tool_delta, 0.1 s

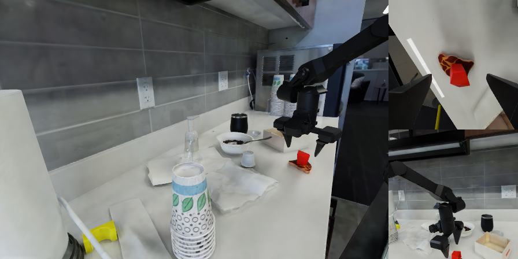R 344 270 605, 5 99 9, -58 -5 81, 86. Camera 342, -1 29 96, 100 5 0

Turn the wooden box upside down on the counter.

R498501485499500500501
